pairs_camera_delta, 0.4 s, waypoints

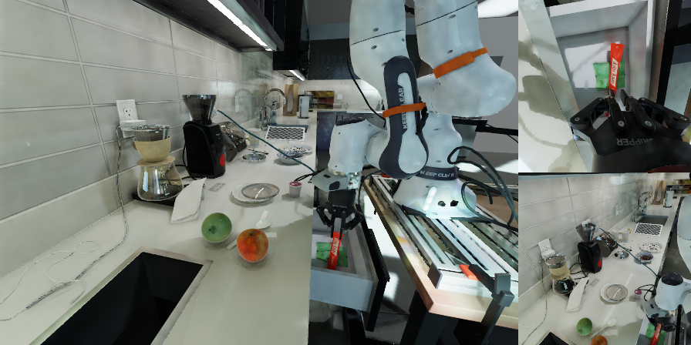R 239 190 665, 2 94 35, 92 12 -37, 20. Camera 340, 0 -94 -35

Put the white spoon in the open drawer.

position x=-10 y=-119 z=-50 rotation rx=-1.0 ry=+1.0 rz=-1.7 grip=-1
